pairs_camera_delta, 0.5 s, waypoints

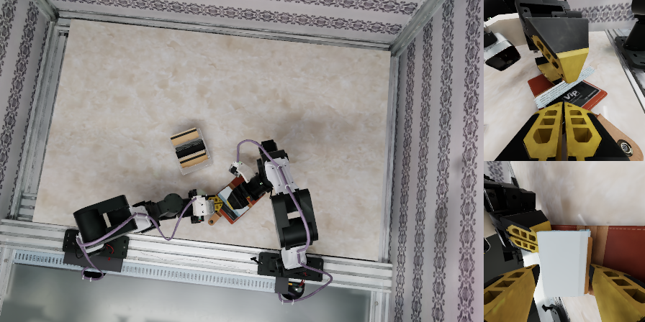R -17 121 1412, -67 49 57, 48 -30 82, 66. L -71 132 1411, 92 -9 39, 14 99 -10, 0. Camera 1451, 0 -18 -98

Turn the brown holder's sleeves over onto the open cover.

R: position x=+1 y=+3 z=+0 rotation rx=-1.1 ry=+0.8 rz=-0.1 grip=-3 | L: position x=+11 y=-9 z=-2 rotation rx=+0.4 ry=+0.6 rz=-0.2
